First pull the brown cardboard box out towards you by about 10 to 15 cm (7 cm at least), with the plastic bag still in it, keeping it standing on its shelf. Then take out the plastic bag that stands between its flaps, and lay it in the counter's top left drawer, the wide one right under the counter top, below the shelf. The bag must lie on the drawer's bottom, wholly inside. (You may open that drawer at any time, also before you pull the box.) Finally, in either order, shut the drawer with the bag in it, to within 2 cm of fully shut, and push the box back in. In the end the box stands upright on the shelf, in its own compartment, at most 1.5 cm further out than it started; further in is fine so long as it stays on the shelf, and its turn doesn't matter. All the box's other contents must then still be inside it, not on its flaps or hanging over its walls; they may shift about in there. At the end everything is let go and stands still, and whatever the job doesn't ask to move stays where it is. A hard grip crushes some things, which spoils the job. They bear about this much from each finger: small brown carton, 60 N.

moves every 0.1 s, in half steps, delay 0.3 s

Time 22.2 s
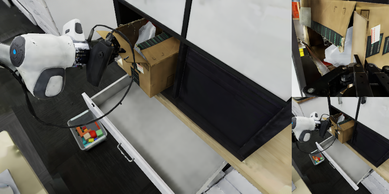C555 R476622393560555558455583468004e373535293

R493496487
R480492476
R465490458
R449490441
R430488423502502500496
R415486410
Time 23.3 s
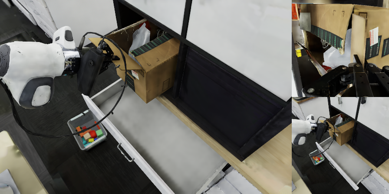C555 R470622382560556557455583466004e367533285

R439488443505502497496
R456488466505502497496
R469488480505502497496
R475488487505502497535
R477488489505502497535
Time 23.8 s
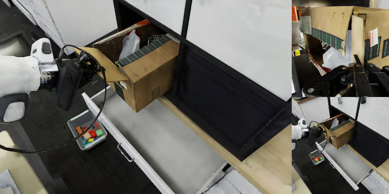C555 R459622370561556556455582466004e356532275

R477488489505500497535
R482488492505500497526
R491492498504500499517
R497498505502500500509
R502502508
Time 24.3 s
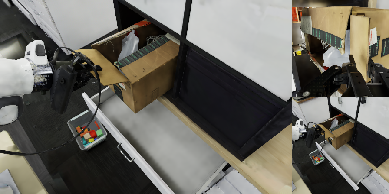C555 R456621368562555556455583467026e354532272

R504504509
R504504509
R506504507
R506504507
R507504505
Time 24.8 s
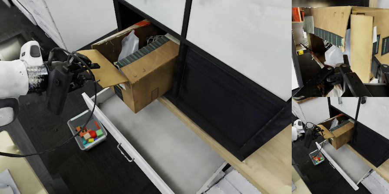C555 R455620367562554557455584469040e352532270

R507502505
R478476501494498509500
R446450495490496519500
R431422500484496530500
R426396497481496535500
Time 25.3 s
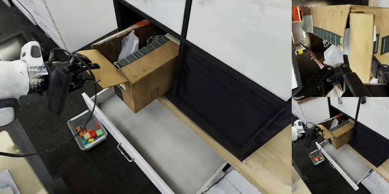C555 R454621367562555557455583468040e351533270

R470390511475500538500
R513398524472506541500
R548438543476510540540
R572476558477512538540
R580508569479514537540
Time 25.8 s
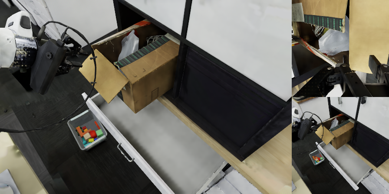C555 R446605372545573552440568457040e341535262

R581534575483514534538
R577542576488514529529
R570544571491514526521
R552534552492514522512
R542524542494512520500
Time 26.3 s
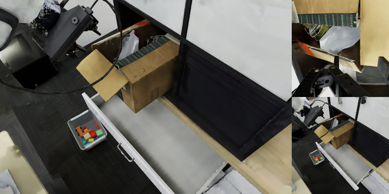C555 R455602383533584544428552454072e350532272

R534516534496512517500
R528510527497512515500
R525508521497510515500
R520508516497510513500
R517506511497508513500
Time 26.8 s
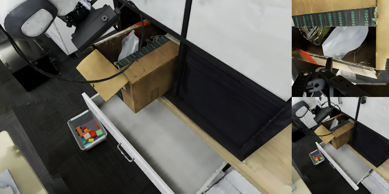C555 R465609394526588540421543457088e365533286

R514504507496508511500
R511502504496508511500
R511502504496508511500
R511502502496508511500
R508500498496508509500
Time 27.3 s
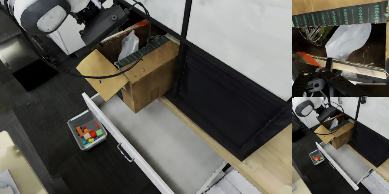C555 R468612399523589540418540459088e370534291

R505498495495506507500
R502496489495506507500
R499494488497506507500
R499494486497506507500
R499494486497506507500
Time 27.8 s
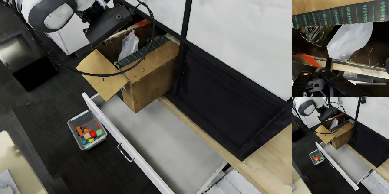C555 R470613401522589540417538459088e372535293

R499494486497504505500
R498496490
R497498495
R497498497
R497498497
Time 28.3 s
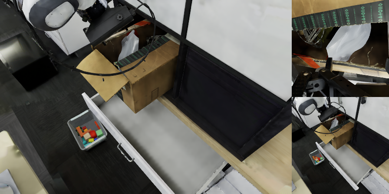C555 R470612400520590538415536461088e373535293

R499498496
R499498496
R499498496
R499498496
R499500496
R499500496
R499502496
R499502496
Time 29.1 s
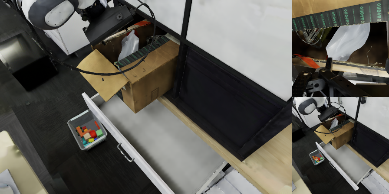C555 R469612400520590538415535461088e373535293

R499502496
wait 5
R515520513499504496500
R530536526501506494500
R546552543502508491500
R556564560504510489500
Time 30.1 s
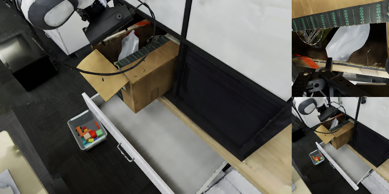C555 R470612399520591537415535461088e373535293

R562570569506510489500
R563568576506510489500
R563564575504508489500
R560560571502508491500
R550558561501506496500
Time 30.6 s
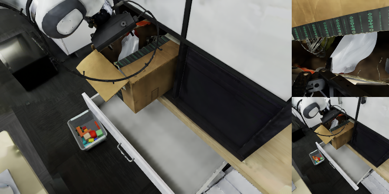C555 R475621402526590535415539465088e377537297

R540558553500504500500
R532556544498502502500
R525556540497502503500
R522558534495502505500
R517560533493500506500
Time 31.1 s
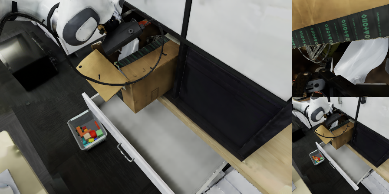C555 R481632409529590533414539468088e385543305

R517562531493500508500
R515562532493500508500
R516546527495500505500
R514530528
R507514525501508506460
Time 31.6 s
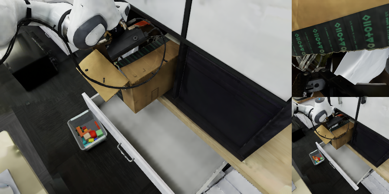C555 R482642410525592529412534468088e389546309

R501506522504516511460
R494504520507522515460
R488504519508526519460
R486506519510524518460
R484508520510524518460
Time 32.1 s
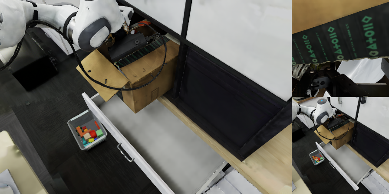C555 R482646411523594527409530471072e391549311

R484512520510520516460
R486514519507518515460
R482494510507516513460
R476474501507514513460
R472454492506514511460
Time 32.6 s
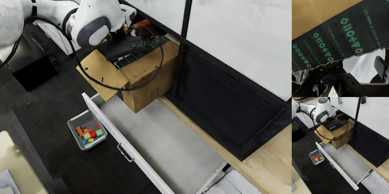C555 R480645411518594528404523486057e391548311

R470440486508514509460
R475426481508514507460
R477418478508514507460
R479404478508514510460
R479392478507514513462
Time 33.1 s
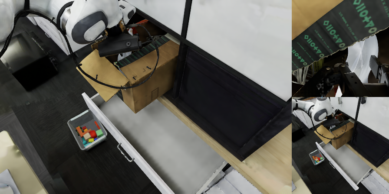C555 R476638409515595528401516497040e387545307

R481384479507514513464
R486376481507512513465
R490374484507512513467
R490376484507510515467
R490376484507510515468
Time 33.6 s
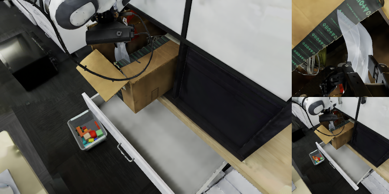C555 R472622404512595528401511506033e382540301

R486374484509508514470
R480366482513508512471
R477358478515506511471
R472350473514504509472
R471346469516504509490
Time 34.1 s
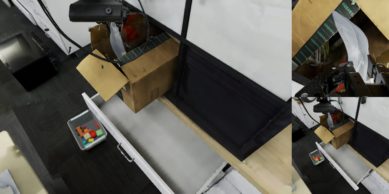C555 R470599397508595529401504514028e376537295

R471346469516504507490
R471348469516504507490
R482394483513500505490
R492440502509498506490
R499480516508498507490
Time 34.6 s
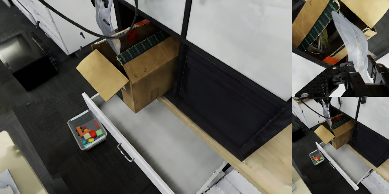C555 R464569387507593535402500519028e370534289

R505498525506496507490
R506502527505496505490
R508500527507496505490
R509496523505496503490
R508494517
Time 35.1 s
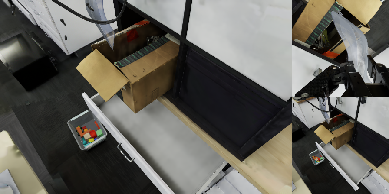C555 R462561384506593537402499520028e369533286

R506494509
R503496503
hold
hold
R497500497
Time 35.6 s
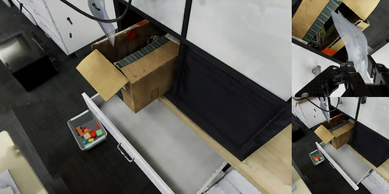C555 R463561387504592539402496519027e371534288

R496502499
R498502498
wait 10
R515508474501504504490
R530514451502508510490
R544518429503512514490
R540514438502510512490
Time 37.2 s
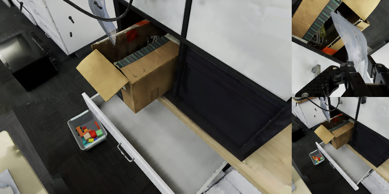C555 R464561387504592539402497518027e371534288

R542514438502510512490
R542516438501510514490
R547520433501512516490
R544518448502508512490
R548516447502508512490
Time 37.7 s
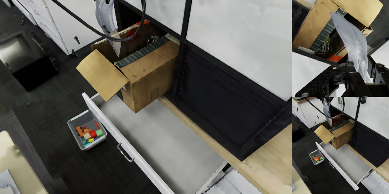C555 R470564375500592540404489525027e373534287

R551516444503510514490
R556516437501512516490
R553510450501510512490
R557510449501510512490
R558512447501510514490
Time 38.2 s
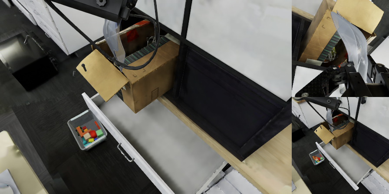C555 R478568361494591541408479532027e376535286

R563516440501510516490
R557512451502508512490
R559520451501510514490
R559528451501512516490
R564534444502514518490
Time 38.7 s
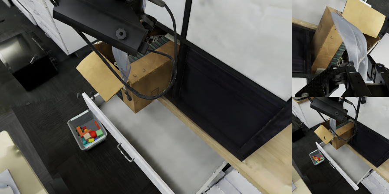C555 R485571350489590542412472538027e382537286

R556530455501512514490
R554540458501514516490
R553548460501514516490
R554558458500516520490
R548546465499514516490
